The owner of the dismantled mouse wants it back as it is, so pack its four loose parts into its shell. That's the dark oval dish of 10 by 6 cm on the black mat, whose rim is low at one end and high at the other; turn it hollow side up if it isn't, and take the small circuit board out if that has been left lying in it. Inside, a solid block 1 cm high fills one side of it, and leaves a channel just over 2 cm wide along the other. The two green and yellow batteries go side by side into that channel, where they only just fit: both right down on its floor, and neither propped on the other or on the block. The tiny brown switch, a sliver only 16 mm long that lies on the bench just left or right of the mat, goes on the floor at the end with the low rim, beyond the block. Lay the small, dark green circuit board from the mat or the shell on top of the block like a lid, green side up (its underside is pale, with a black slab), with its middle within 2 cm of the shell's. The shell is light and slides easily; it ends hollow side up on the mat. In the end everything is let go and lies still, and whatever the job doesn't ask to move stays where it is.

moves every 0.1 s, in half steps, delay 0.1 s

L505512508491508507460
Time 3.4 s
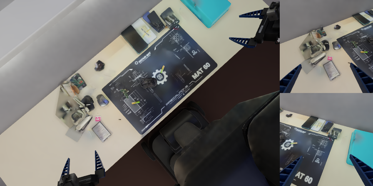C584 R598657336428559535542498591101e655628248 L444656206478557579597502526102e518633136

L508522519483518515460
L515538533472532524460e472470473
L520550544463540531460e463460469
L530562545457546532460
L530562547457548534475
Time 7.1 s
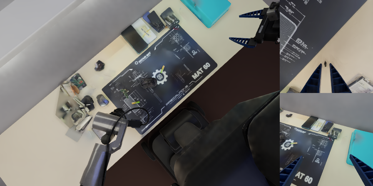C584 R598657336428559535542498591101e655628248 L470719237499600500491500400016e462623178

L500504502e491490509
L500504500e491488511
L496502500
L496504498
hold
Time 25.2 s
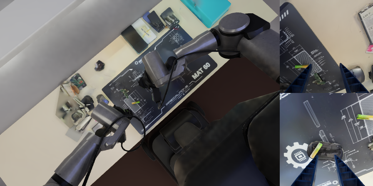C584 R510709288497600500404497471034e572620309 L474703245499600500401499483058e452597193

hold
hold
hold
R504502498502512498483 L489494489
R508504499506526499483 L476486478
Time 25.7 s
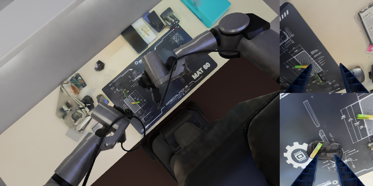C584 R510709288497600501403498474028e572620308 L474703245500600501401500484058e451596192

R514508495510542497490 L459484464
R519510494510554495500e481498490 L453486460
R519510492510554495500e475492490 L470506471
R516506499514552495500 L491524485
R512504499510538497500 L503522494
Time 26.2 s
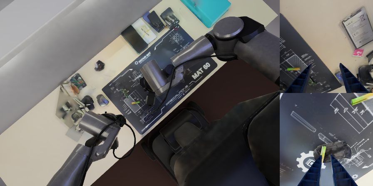C584 R515711287504599511402501521018e569621306 L466702239499600501401500483058e451592186

R508504497506524499500 L500510496
R504502500502514498500e488486501
Re488482505
R497496506 L502502496
L502502496
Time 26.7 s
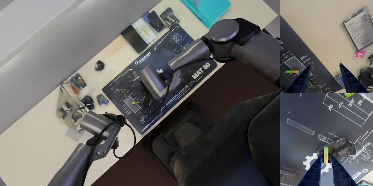C584 R516712287506599513405502532018e566620304 L466703238499600501401499483058e451594186

hold
hold
hold
R500510498
R500520496498504502500
R502524496
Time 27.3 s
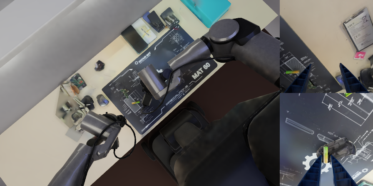C584 R516713287505599512405501533018e566620304 L467703238499600501401499483058e451594186

R504524498e488488499
R502518500e484482501
R499508506
R498504502502500500488
R498502498500500500488
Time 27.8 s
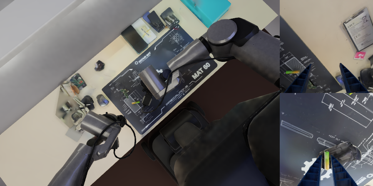C584 R516717286506599512406501534012e564619304 L467703238499600501401500483058e451594186

R498502500500498500494e492488501
Re492488503
hold
hold
hold
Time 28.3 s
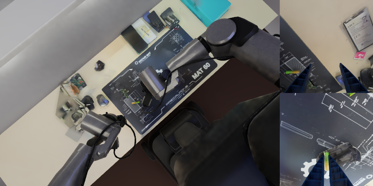C584 R516717286505599512406501533008e563617304 L467703238499600501401500483058e451594186

R502500500500500500507
R502500500500500500507
R500500500500500500506
hold
hold
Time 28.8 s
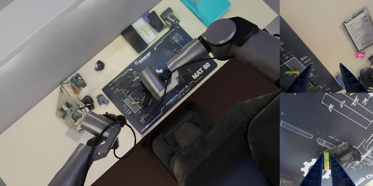C584 R516717287505599512406501533014e563618304 L467703238499600501401500483058e451594186

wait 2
R500502500
R500504500
R500504500500500500492
R500504500500500500492
Re492490501
Re494490501
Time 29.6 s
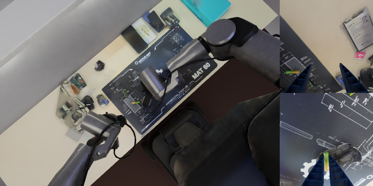C584 R516718286505599512406501533008e563617304 L467703238499600501401500483058e451594186

hold
hold
hold
R502492500
R502484500
R500480502500490500500
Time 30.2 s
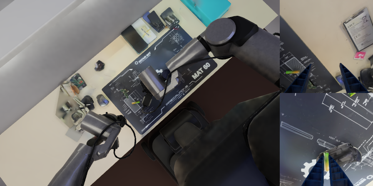C584 R517717286506599512405501533008e562616304 L467703238499600501401500483058e451594186

R496480502498480500500
R496486502498470498500
R496490504498462498500e493476509
R498494502496448498500e497476512
R497494506496436498500
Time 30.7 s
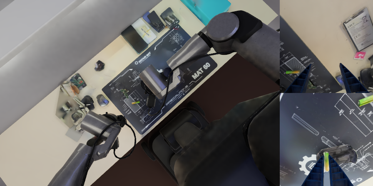C584 R516714286504599511400504501008e562612307 L467703238499600501401500483058e451594186

R498496504496432498500
R498496504496430498500
R498496502496428498500
R498496504496430498500e513498509
R498498504496430498500e515504509
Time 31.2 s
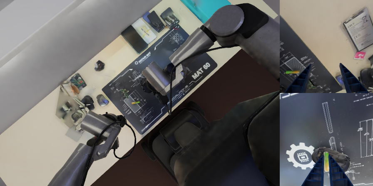C584 R514713286500600508421505439008e563608309 L467703238499600501401500483058e451594186

R498500500496430498500
R498500498496430500500
R498498502498430500500
R498498504498430500500
R496498504498430502500e515506507
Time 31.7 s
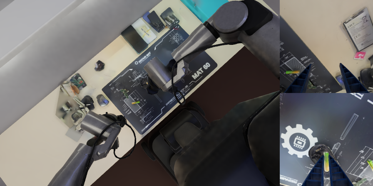C584 R514713284497600503476503403008e565607311 L467703238499600501401500483058e451594186

R497498506500436502500e517510508
R500500500498442502500
R498500500498456500500
R498500504500472500500
R496498504500488500500
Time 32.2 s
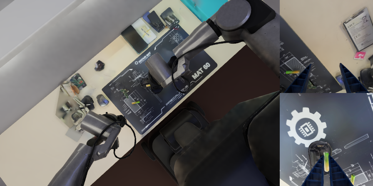C584 R513713285495600501523502403008e567607312 L467703238499600501401500483058e451594186

Re506508501
Re508508501
hold
hold
hold
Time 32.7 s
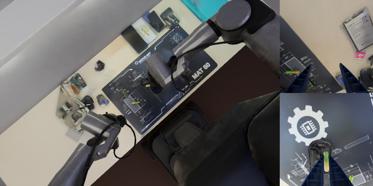C584 R513713285495600500524501403008e567608312 L467703238499600501401500483058e451594186

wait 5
R500504498500502500500
R500506498500506498500
R500508496500510496500
R500508496500510496500
R500506496500506498500
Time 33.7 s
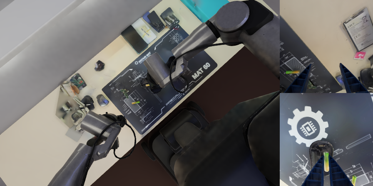C584 R513714285497600501519502402008e566609311 L467703238499600501401500483058e451594186

R500504496
R500506496
R500508498
R500510498
R500510498
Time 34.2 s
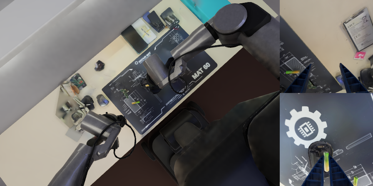C584 R513716285498600501517502402008e566610310 L467703238499600501401500483058e451594186

R502506498
R502506498
R502508498
R502506498
R502504496
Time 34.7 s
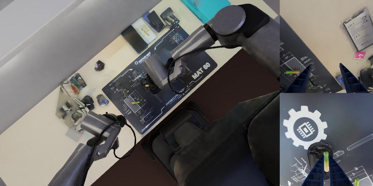C584 R513717285498600501517502402008e566610310 L467703238499600501401500483058e451594186

R500504498
R500506498
R502506498
R502506496
R502504496
R500504498
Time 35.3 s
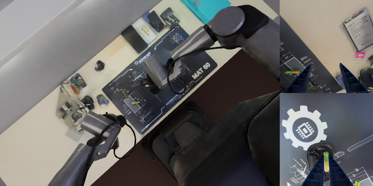C584 R513718285498600501517502402008e566611310 L467703238499600501401500483058e451594186

R500504498e504512496
R500500500
R500500500
hold
hold
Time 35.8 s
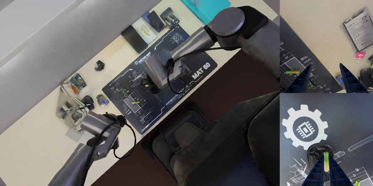C584 R513718285497600501518502402008e566612309 L467703238499600501401500483058e451594186

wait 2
R500500496
R500498496
R501498494
R501500494
R500500498502500500507
R500500500502500500507
R500500500500498500505
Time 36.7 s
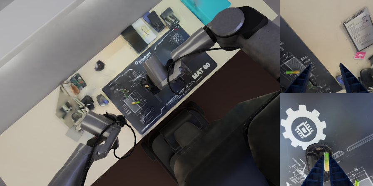C584 R513718284498600502517502402013e566612309 L467703238499600501401500483058e451594186

hold
hold
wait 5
R500476500 L521502518
R500454500 L541504536
R520436520 L574506569
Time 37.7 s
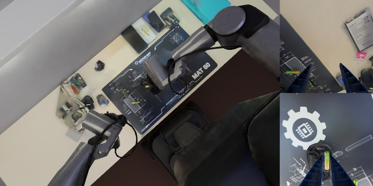C584 R513714284498600502518502402014e569609312 L470704241499600500402499482058e452597191

R542430542 L593508587
R574440571 L602512593
R589450582 L597514589e542564590
R602456591e626462545 L561526560e535554555
R603458589e630464532 L532538527
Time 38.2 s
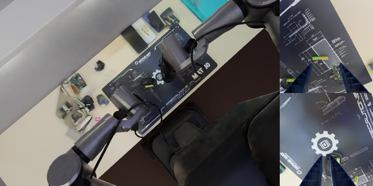C584 R532700301498600502519502402014e586597323 L492708260500600501401500483058e457607209

R597464581 L508526505
R590470576 L506508501
R558498549
R528524523
R510524501
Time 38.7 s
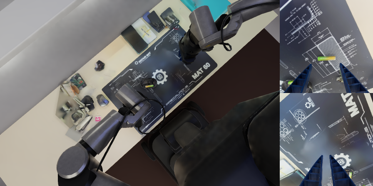C584 R549696316497600502518502402014e607590326 L492711261499600501401499483058e460611211

R506510499
hold
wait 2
L500514502500496500500
L496528504502494500500
L496534500
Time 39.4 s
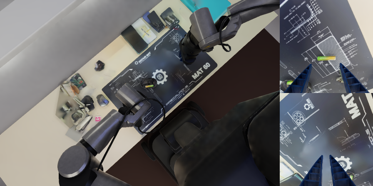C584 R549697316498600502518502402014e607592326 L492713262499600501402500481058e460612211

L498534496
L502524496
L502514496
L500506498498500500478
L500504500498500500478
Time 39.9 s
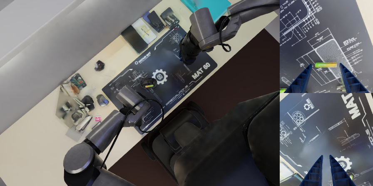C584 R550697316498600502518502402014e607592326 L492718261499600501402499480049e462615211

L500502498500500500487
L500502500500500500493
L500502498500500500493
L498502498500498500493
hold
L500482498
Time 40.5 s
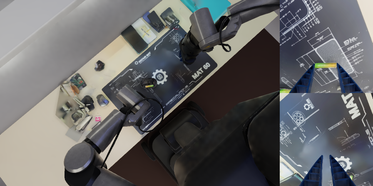C584 R550697316498600502518502402014e607592326 L492718262499600501402500480044e462614212

L500462498
L512444519
L527440539500500502490
L556458571500502504490
L576476593
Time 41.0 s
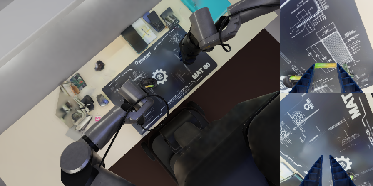C584 R550697316498600502518502402014e607592326 L497708268497600500402497480044e464612218

L580488593502502502490
L567492582502500504490
L542506550
L522520524e531498531
L503518506e513494515
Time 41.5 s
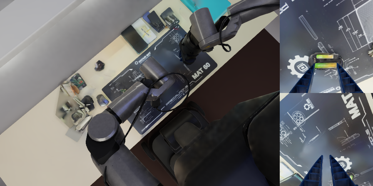C584 R550697316498600502518502402014e607592326 L511709284496600501402496480044e477614234

L500504502
hold
hold
hold
L495504512500498500490
L488510523500494500490
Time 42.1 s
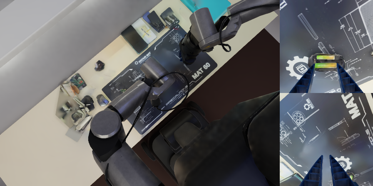C584 R549697316498600502518502402014e607592326 L511710285495600500402496480044e479614235

L492516519
L499520508
L504522498
L500520498
L500516500
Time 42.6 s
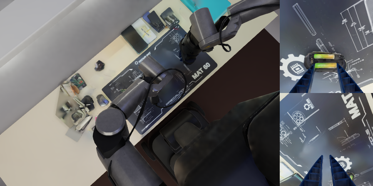C584 R549697316498600502518502402014e607592326 L510714287496600500403496478044e481615236

L500516500
L500514500
L500512500e507498507
L500506500e503496506
hold
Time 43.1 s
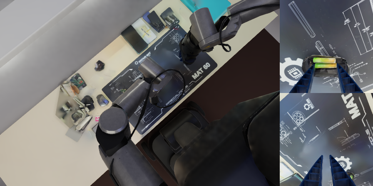C584 R549697316498600502518502402014e607592326 L510717287496600500403496478044e482616237

hold
hold
L502500500500500502514
L500500500
L500498502
